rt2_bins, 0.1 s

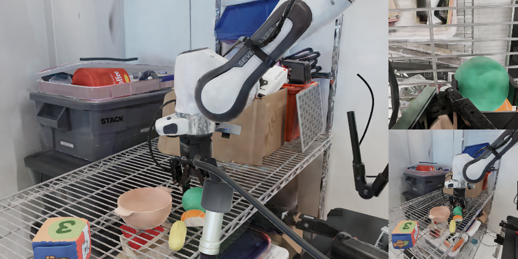R 622 -135 30, -3 1 -100, -100 0 3, 58. Camera 148 540 447, 56 -78 -28, -81 -58 0

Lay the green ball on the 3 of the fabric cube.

0 128 128 130 128 127 128 204
